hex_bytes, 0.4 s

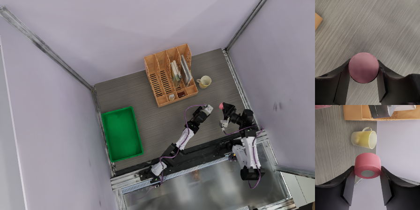R 460 1317 261, -70 44 56, -16 -87 47, 44. L 338 1448 241, 51 59 62, 77 0 -64, 41. Camera 1534, 0 98 20, 100 0 0

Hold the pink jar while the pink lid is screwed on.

800800800800800800FFF8DE7BB7007D17D579FFFF
